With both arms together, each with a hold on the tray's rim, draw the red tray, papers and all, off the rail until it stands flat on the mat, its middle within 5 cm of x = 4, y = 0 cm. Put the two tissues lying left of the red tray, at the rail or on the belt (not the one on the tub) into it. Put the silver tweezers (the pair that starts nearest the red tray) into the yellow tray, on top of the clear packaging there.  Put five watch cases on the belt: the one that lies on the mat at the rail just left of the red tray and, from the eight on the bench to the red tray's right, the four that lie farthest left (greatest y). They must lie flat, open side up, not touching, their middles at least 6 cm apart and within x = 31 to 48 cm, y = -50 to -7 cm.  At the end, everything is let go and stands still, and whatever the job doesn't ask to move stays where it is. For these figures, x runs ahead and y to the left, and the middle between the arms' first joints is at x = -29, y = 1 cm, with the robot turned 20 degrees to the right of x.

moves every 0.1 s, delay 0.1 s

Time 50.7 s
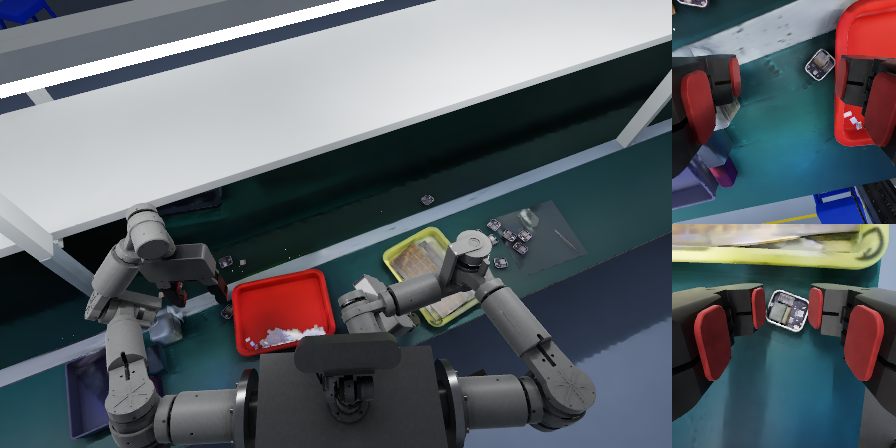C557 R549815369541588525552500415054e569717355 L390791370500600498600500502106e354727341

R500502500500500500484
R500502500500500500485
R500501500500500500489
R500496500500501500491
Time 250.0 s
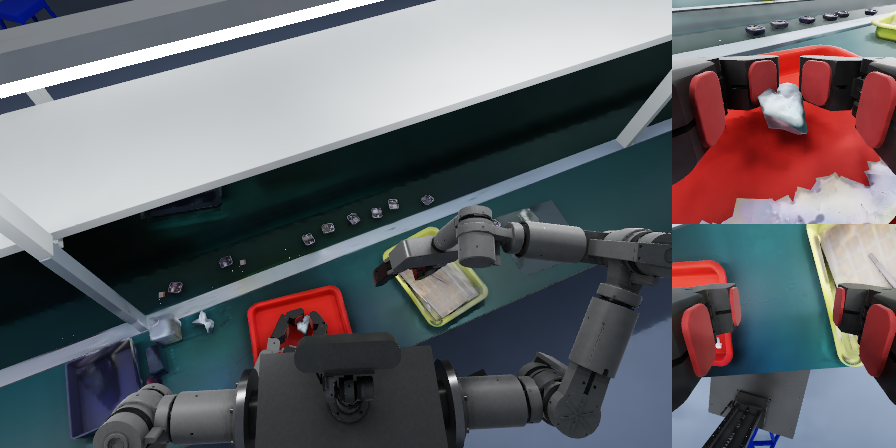C557 R539773380479596516596517522106e629669343 L470812366523531592597504474003e386774227

hold
hold
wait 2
L500499500500500500540
L500498500500500500540
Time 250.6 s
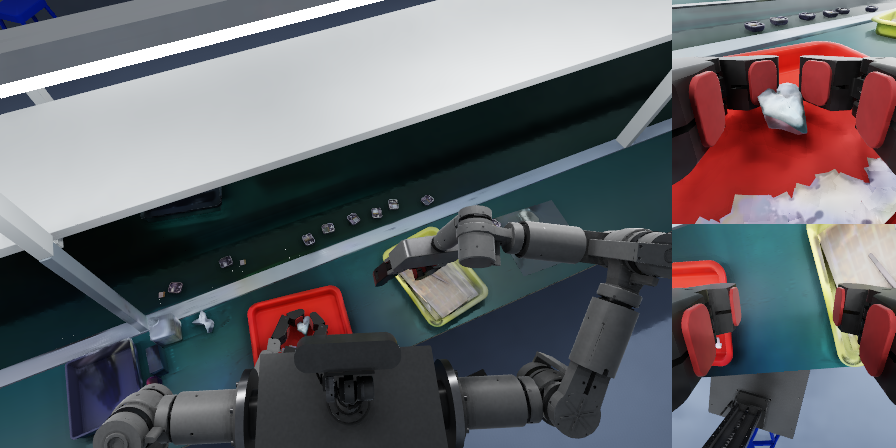C557 R539773380479596516596517522106e629669343 L470813366523531592597504474018e387773226

L500492500500500500540e512489484
L500487500500500500540e516484478
L498480504503499500540
L495473508506498499528
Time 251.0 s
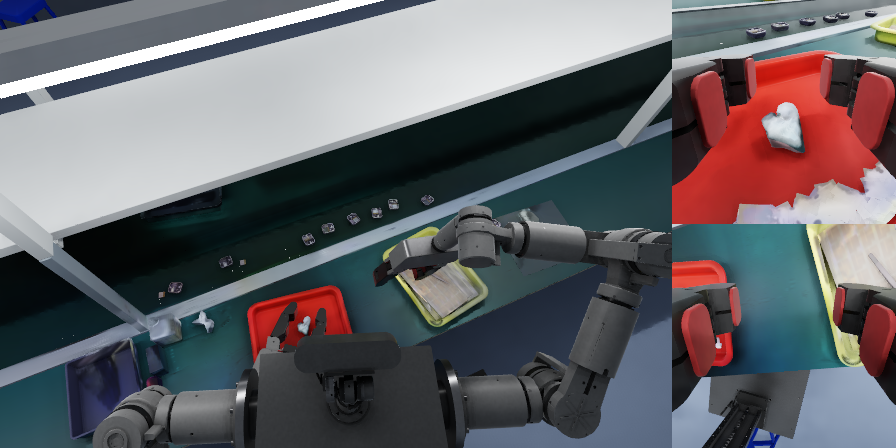C557 R539773380479596516596517522106e629669343 L469808366523531592597504475090e390770222

L490472510507497498508
L486473510507496499500e504496495
L480476510506494499500e508493491
L474477510505492499500
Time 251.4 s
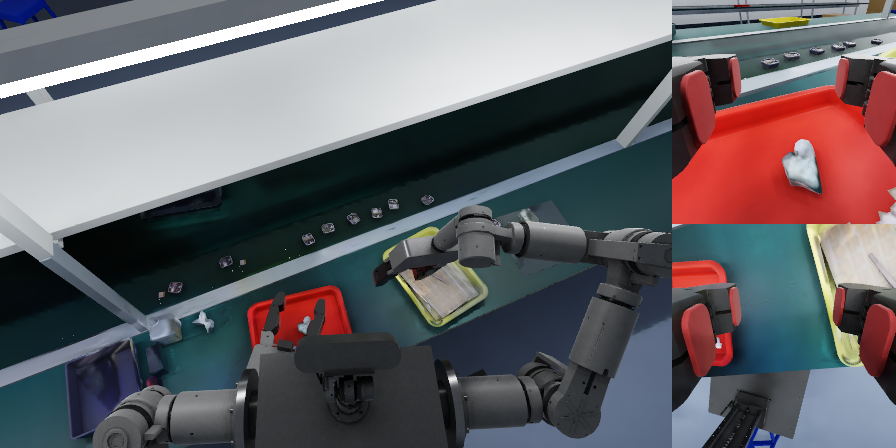C557 R539773380479596516596517522106e629669343 L464797370518521596598505480106e391769222

L479485506503494499500
L485491504502496499500
L488494503502497500500
L488494502502497500500e506494493
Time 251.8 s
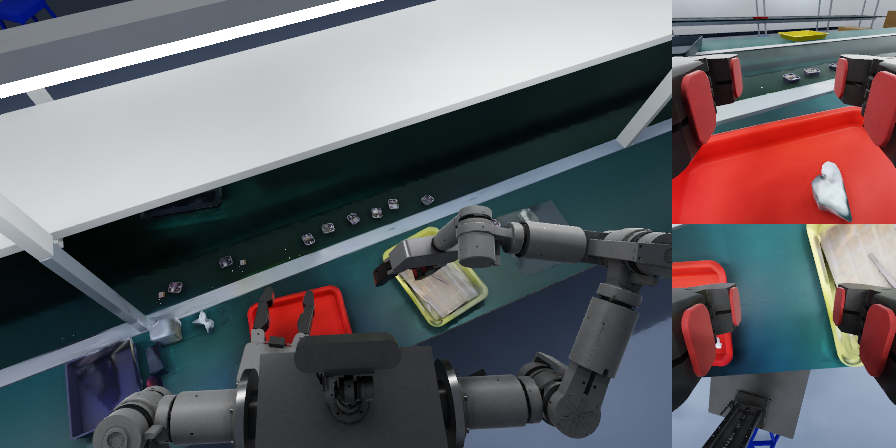C557 R539773380479596516596517522106e629669343 L456791373510516598599505489106e392768220

L487494502501497500500e507493492
L488495502501497500500
L491496502
L491497502501497500500
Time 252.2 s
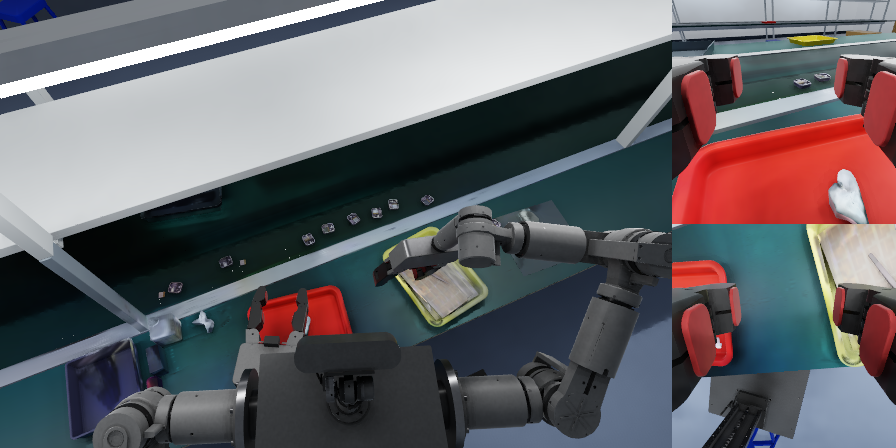C557 R539773380479596516596517522106e629669343 L452789373507515599600505492106e393767219

L491498501500497500500e507496495
L491498500500498499500e505494494
L492499500500498499500
L493499501501498500500
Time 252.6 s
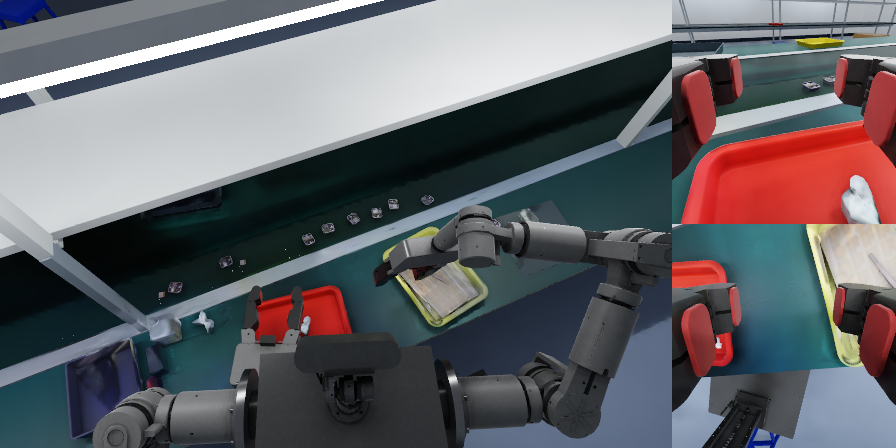C557 R539773380479596516596517522106e629669343 L448788374503514599600505496106e395766217

L494498501
L494498500500498500500
L495499500e505497497
L494499501
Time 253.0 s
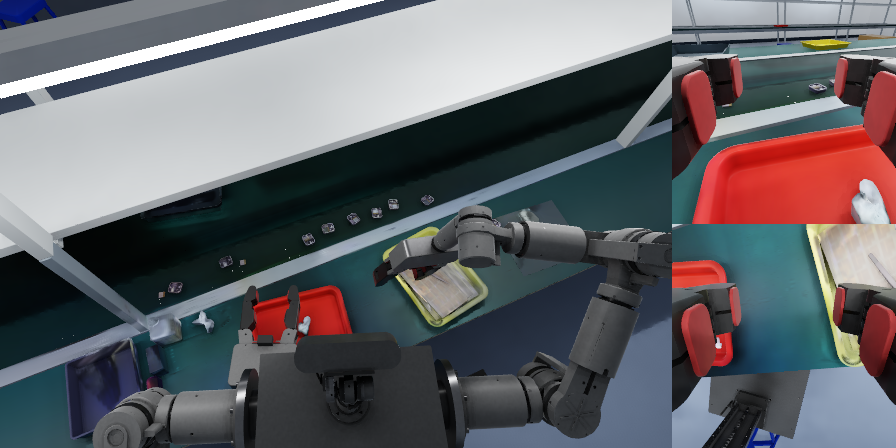C557 R539773380479596516596517522106e629669343 L445788374501513599600505499106e395765217

L496499500500499500500
L496499500
L497499500
L497500500500499500500
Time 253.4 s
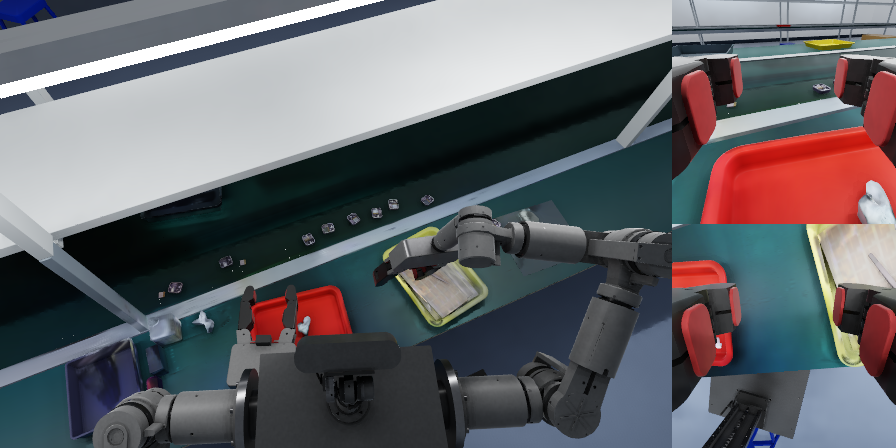C557 R539773380479596516596517522106e629669343 L443787374499513599600505500106e396765216

L497500500
L497499500
L497499500501499500500
L498500500
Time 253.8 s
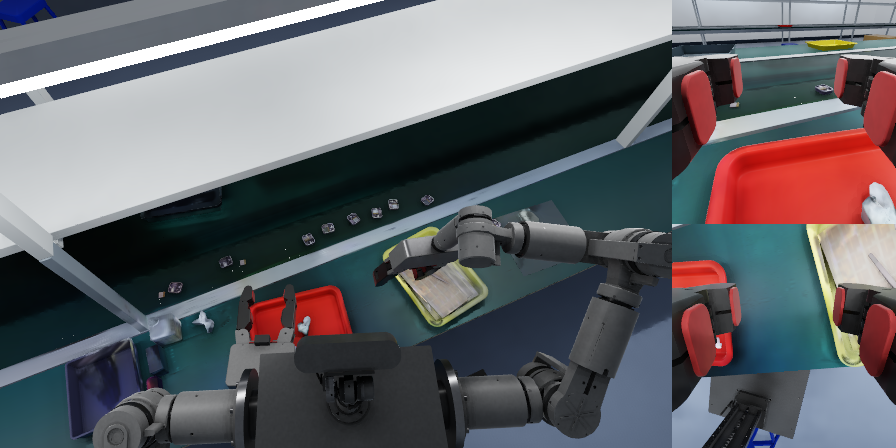C557 R539773380479596516596517522106e629669343 L441787374498513599600505501106e396764216

L498499501
L498499500500499499500
L497500500
L497500500
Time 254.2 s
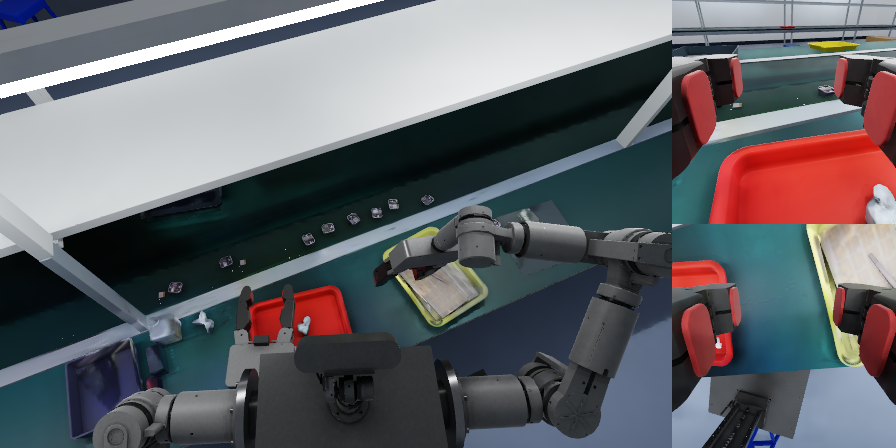C557 R539773380479596516596517522106e629669343 L441787374497512599600505502106e396765217

L498499500
L498499500
L498500500500499500500
L498500500
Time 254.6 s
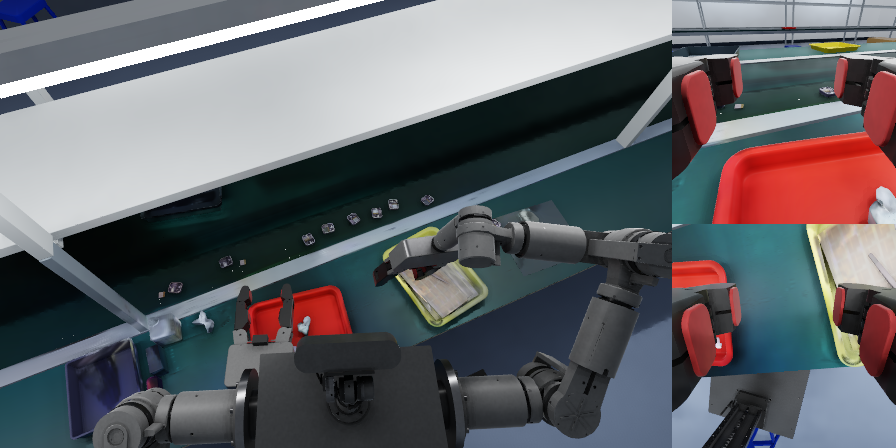C557 R539773380479596516596517522106e629669343 L440786374496512599600505503106e396765217

hold
hold
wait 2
L470517497497494499500e498496497
L403552485490481498500e489487491
